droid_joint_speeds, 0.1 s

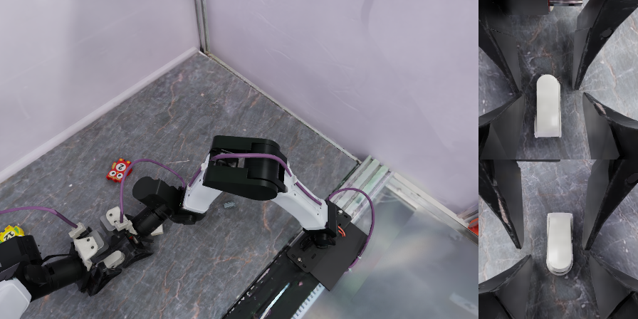R joints 36 127 59 46 -46 -17, 331 87 23, 9 96 -25, 100 -9 2, 60. L joints -14 111 68 -37 52 77, 326 108 36, -10 -80 -60, -99 11 1, 59. Camera -1 8 805, 34 -36 -87, -72 -70 1

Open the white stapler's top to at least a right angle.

[0.00, 0.00, 0.00, 0.00, 0.00, 0.00, 0.30, 0.00, 0.00, 0.00, 0.00, 0.00, 0.00, 0.30]
